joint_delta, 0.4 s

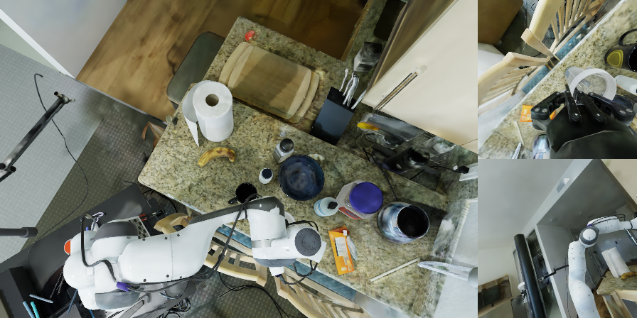R joints -14 21 -13 -86 5 106 -14, 605 -272 143, -2 0 -100, 24 97 0, 13. Camera 477 -153 1274, 12 18 -98, 84 -54 1

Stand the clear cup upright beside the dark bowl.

R502492500478503524505523
